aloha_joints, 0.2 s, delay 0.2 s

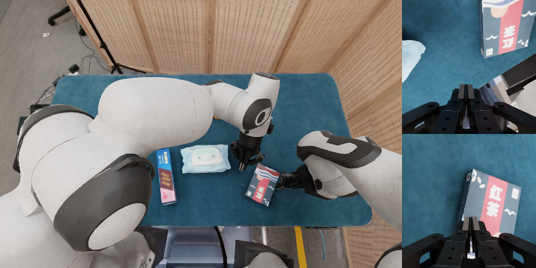R joints 5 3 -21 -156 29 132 95, 305 -278 72, -24 43 -87, 8 90 42, 3. L joints -13 27 -28 -110 -9 107 -51, 346 -118 139, -56 2 -83, -42 -87 27, 1. Camera 156 -5 867, 37 7 -93, 14 -99 -2
[-0.225, 0.469, -0.482, -1.926, -0.158, 1.866, -0.888, 0.01, 0.085, 0.047, -0.368, -2.716, 0.507, 2.312, 1.666, 0.03]

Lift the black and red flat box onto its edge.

[-0.271, 0.588, -0.462, -1.859, -0.169, 1.901, -0.961, 0.00, 0.054, 0.039, -0.397, -2.731, 0.525, 2.294, 1.715, 0.03]
